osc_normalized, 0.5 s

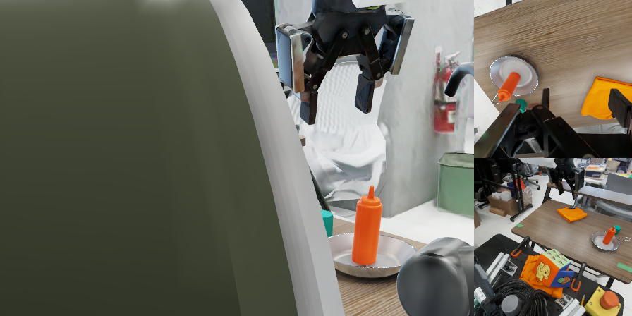R 484 36 254, 26 -17 -95, 26 96 -10, 64. Camera -3 577 370, 75 -63 -23, -64 -77 0

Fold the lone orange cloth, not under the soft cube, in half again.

[0.266, 0.022, -0.248, 0.025, -0.035, -0.065, -0.33]
